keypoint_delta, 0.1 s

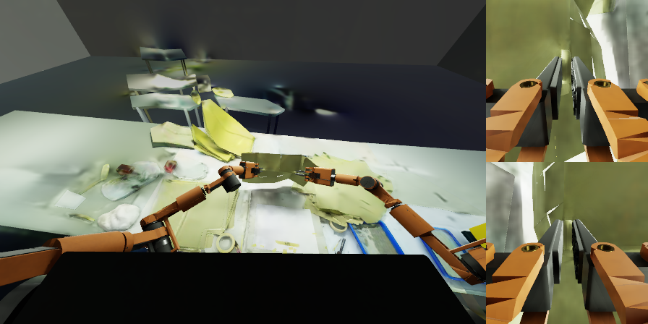R 315 682 557, -55 56 62, 7 -70 71, 8. L 98 683 582, 55 63 55, -9 70 -71, 8. Base. Camera 969, 0 73 69, 100 1 0

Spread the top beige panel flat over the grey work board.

R540517474501494505500506493 L539515475502495504501507492 B500500500
